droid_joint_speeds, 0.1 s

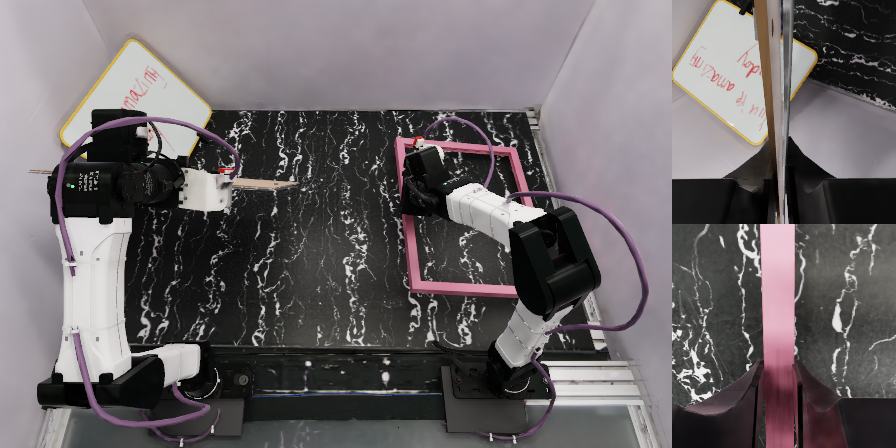R joints 25 99 62 -16 8 25, 389 -139 76, 61 12 -78, 0 -99 -15, 20. L joints 0 69 100 -84 5 94, 256 327 355, 61 -8 -79, -79 7 -61, 5. Camera -189 33 957, 51 0 -86, 0 -100 0

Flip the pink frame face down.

[-0.12, -0.28, 0.35, -0.42, -0.58, 0.18, 1.00, 0.00, 0.00, 0.00, 0.00, 0.00, 0.00, 1.00]
